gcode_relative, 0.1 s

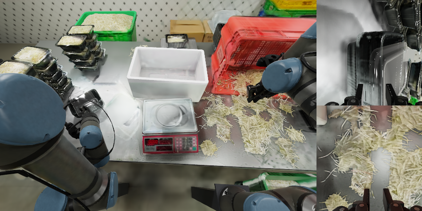R 420 -420 254, 0 0 -100, 0 -100 0, 22. L 402 420 111, 64 55 -54, 41 35 84, 34. Camera 78 -9 742, 52 4 -86, 5 -100 -2

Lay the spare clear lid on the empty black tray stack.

T1 G91 G1 X0.0 Y0.0 Z0.0 A0.0 B0.0 C0.0 S22.2
T2 G91 G1 X0.0 Y0.0 Z0.0 A0.0 B0.0 C0.0 S35.1
